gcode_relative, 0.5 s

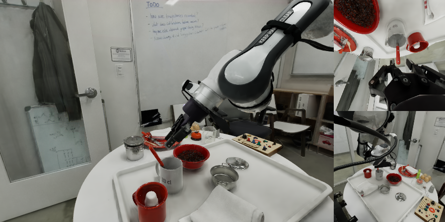R 625 218 191, 32 55 -77, -87 50 0, 43. Camera 225 436 415, 85 -46 -25, -48 -88 -3

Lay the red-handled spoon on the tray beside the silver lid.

G91 G1 X8.6 Y16.5 Z-21.0 A0.0 B-0.1 C1.1 S36.3
